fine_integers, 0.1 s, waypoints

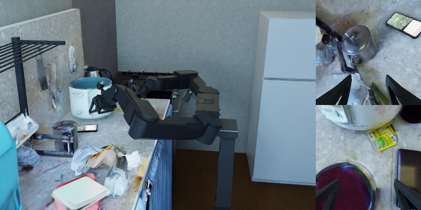R 562 -338 67, 60 5 -79, 12 -99 2, 89. L 634 175 201, 73 -14 -67, -47 -81 -34, 56. Base. Camera 102 1727 822, 14 -93 -34, -99 -15 0
56173,-33832,6743,-29562,-1875,-10018,8859,63442,17532,20051,-26147,9093,-12093,5555,0,0,0

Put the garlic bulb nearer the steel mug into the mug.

56119,-37024,6487,-29641,-1260,-10084,8888,65814,19456,20274,-26332,8452,-12220,5664,0,0,-2
